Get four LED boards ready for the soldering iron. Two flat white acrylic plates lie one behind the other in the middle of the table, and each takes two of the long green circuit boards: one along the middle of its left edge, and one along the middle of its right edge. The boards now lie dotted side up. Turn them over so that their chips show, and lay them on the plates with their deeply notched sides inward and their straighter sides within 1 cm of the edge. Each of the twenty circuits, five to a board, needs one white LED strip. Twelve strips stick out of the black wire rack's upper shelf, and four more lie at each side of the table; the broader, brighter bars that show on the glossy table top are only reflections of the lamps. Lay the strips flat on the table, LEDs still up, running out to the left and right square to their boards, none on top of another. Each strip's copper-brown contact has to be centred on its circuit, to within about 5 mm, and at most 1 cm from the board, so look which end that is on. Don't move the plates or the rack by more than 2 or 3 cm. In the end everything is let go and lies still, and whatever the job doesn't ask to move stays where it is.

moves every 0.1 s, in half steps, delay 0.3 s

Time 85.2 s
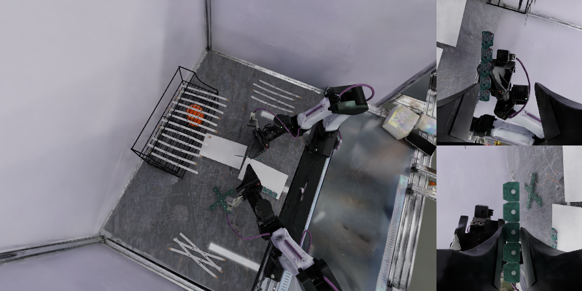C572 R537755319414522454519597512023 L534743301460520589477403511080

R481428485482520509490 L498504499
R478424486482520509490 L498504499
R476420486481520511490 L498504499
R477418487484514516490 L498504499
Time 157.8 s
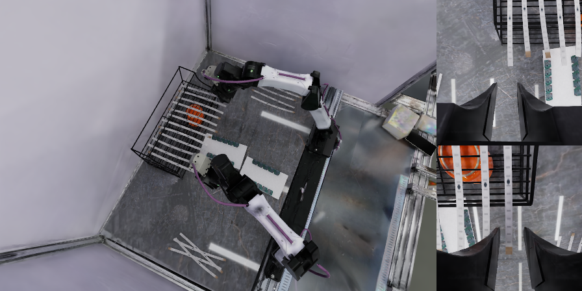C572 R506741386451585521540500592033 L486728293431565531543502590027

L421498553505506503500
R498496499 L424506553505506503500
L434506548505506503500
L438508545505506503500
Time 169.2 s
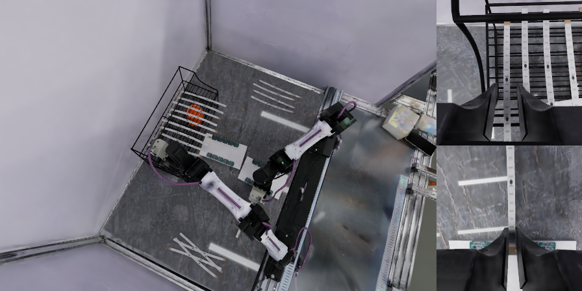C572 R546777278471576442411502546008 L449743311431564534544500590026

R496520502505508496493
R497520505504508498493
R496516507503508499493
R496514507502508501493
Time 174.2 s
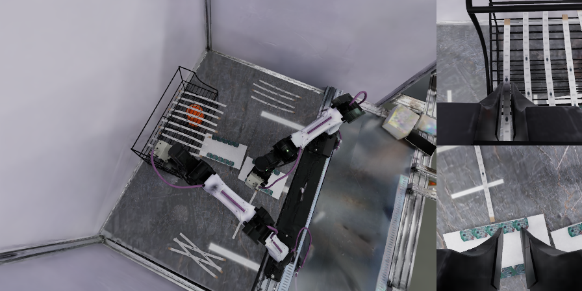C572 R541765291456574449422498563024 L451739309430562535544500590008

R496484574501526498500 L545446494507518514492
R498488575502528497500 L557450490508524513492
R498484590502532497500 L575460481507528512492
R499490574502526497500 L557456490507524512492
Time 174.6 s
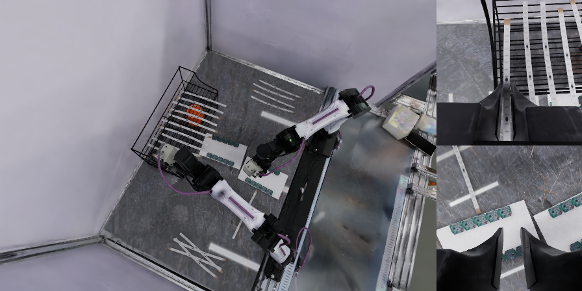C572 R539759301449573454431497572024 L457735305429560537547500588008

R499488574502526497500 L555452493510526514492
R500492575501526496500 L560460492508530513492
R499488588501532496500 L577476482505534511492
R499492574501526496500 L561476488504528508492
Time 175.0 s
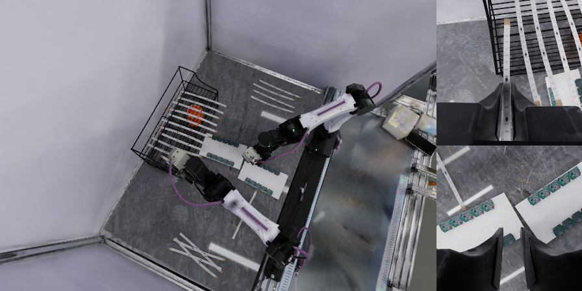C572 R537754312441571461441496581024 L466730300431556545555500584008

R500488572501526496505 L555472489506530509492
R497488573501526496505 L557480487506532509492
R495480586499532497500 L570496477503536507492
R492480569500526500500 L554496483502530504492
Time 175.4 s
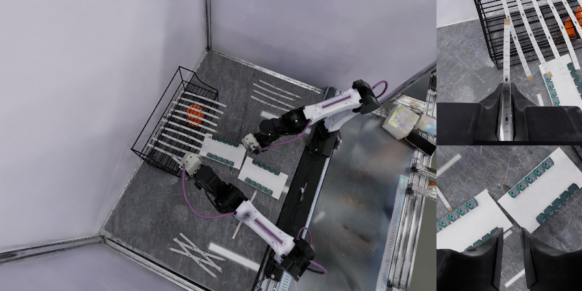C572 R536749323436570468452496588024 L476727296435553555565500576008

R490470568499526502500 L550492483504530505492
R487466570501526503500 L549498480502532504492
R482458584499532504500 L562516472499536502492
R483462568499526504500 L551510478499530502492
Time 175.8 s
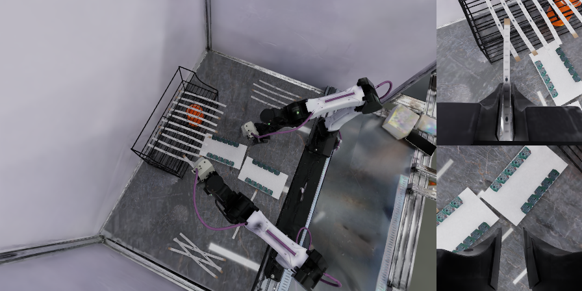C572 R536747334433570476464497593028 L486726293442550564575501566008

R483460568499526504500 L552510480499532502492
R484460571498528503500 L558518478498536499492
R481456586498532503500 L568530471495540497492
R485466569499526502500 L556526477496532495492
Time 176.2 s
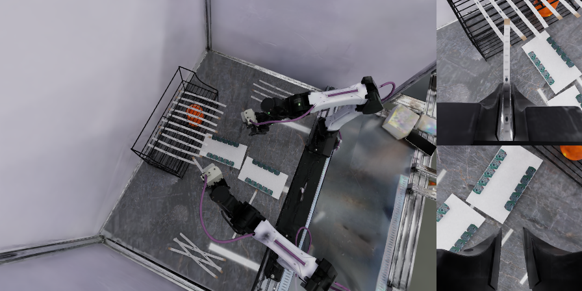C572 R535742344429569485476496597028 L493726289450548572583502556008

R475470565499528502500 L559528477496534495492
R468476565499530502500 L563538477494538494492
R460476574499534502500 L568548471493540493492
R443482578499538502500 L569554469493544493492
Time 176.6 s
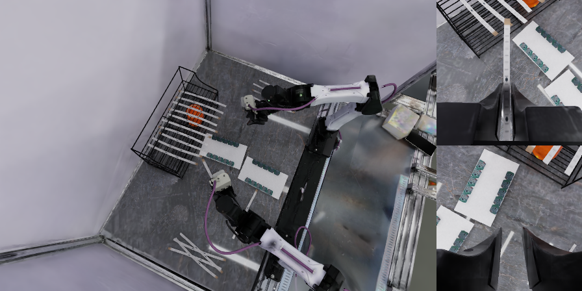C572 R533736355426567494489497599028 L500727285460547578590503544008

R432490573497540501500 L569556472494546494492
R427494566497540501500 L568560473496546492492
R421500565497540501500 L567564475496548492492
R417502563497540501500 L565566478497548493492
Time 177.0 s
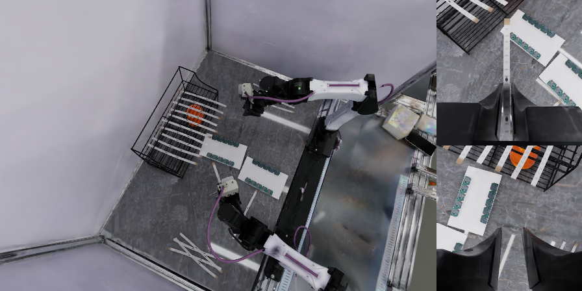C572 R527730364423564504503497600028 L507732280472549583595504530008

R411504561497540501500 L563568477497548493492
R409512560497536501500 L562578479498550492492
R411518561498534499500 L560584478498550489492
R423522557499530497500 L555586482499548487492
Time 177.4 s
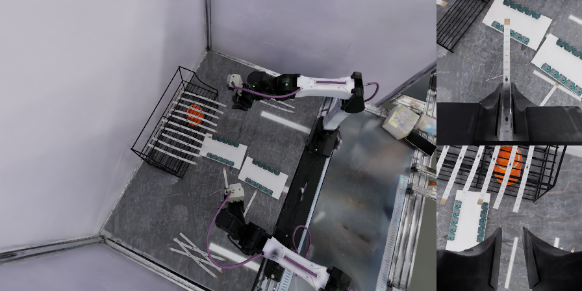C572 R515727371423562516519499598028 L513740276487551585599505512008

R424530555499524497500 L559590480497550486492
R426536554499518497500 L562590479499550487492
R435538550501514496500 L558580481501546488492
R440540546501510496500 L559574480502542487492
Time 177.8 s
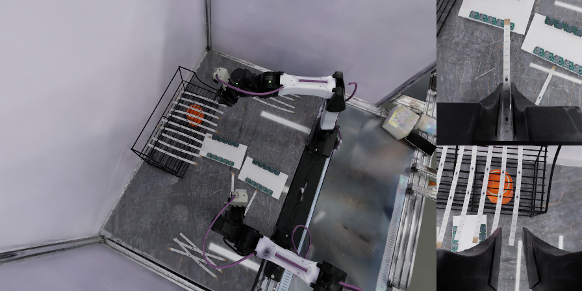C572 R502727377425561525531500595028 L518751273504553585600505493008

R449540540501508496500 L555562482504540486492
R452536535501506496500 L553552485504536486492
R458536534501506496500 L551546486504530483492
R466536530501506496500 L547532488506524484492
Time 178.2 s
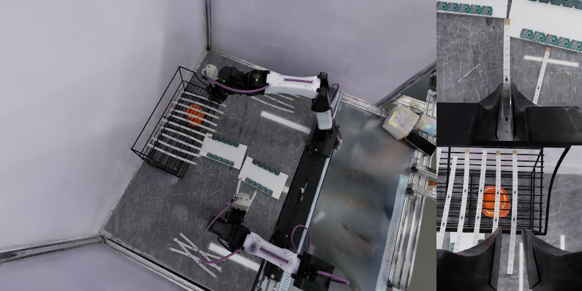C572 R492730382426561528536501593028 L522763270520556580596505473008

R479534524502504494500 L539516492506516484492
R483532522502504494500 L538512494505512482492
R481528521501504496500 L537510496505510482492
R477528523 L538514494504510479492
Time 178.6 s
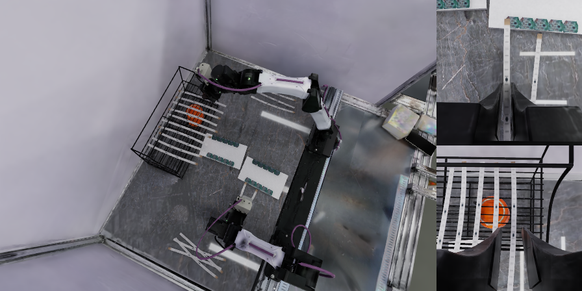C572 R486732385426561529537501593028 L525770268530557576591505460008

R478532526501504496500 L539516492503510478492
R479536524502504494500 L539516492503510478492
R482536524500504493500 L538514494503508478492
R487534520502502494500 L535506495503506478492
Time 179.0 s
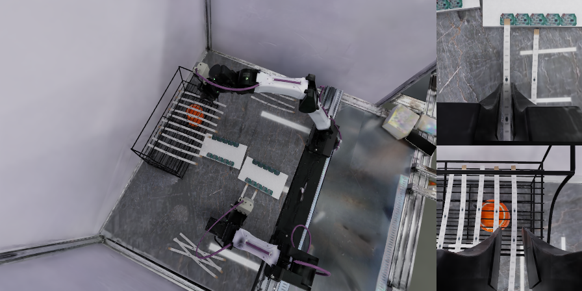C572 R484732385426560529537501593028 L526773268533557575589507455008

R491532518502502494500 L532502495503504478492
R495530518502502494500 L531498497503502478492
R493530517501502496500 L528496497501500477492
R493530517 L528494497501498477492
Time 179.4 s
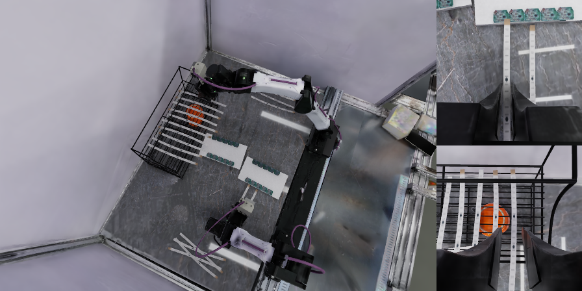C572 R482733386426561529537501593028 L527775267537557573587507451008

R493530517 L528494497501498477492
R493526514 L524494497502498479492
R494518508 L518492498501498484492
R495502504 L512492501501500491492
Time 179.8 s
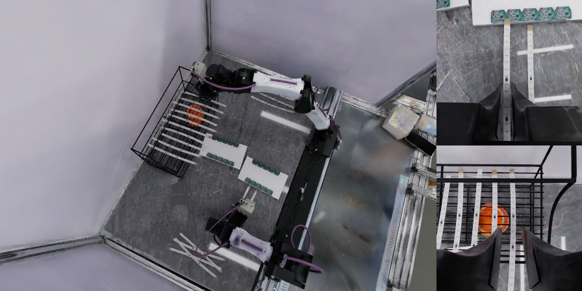C572 R482734387427561529538501593028 L528776267538556573586506450008

R496490499 L506494502
R497486498 L499496502
R497486501 L496498502
R498488499 L493498503
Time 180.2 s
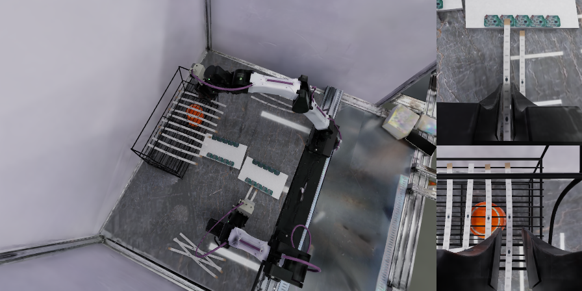C572 R482738389429563530538500592028 L531775267542553574587499451008

R498490499 L494498501
R499492497 L496500502
R501492498
R501494498
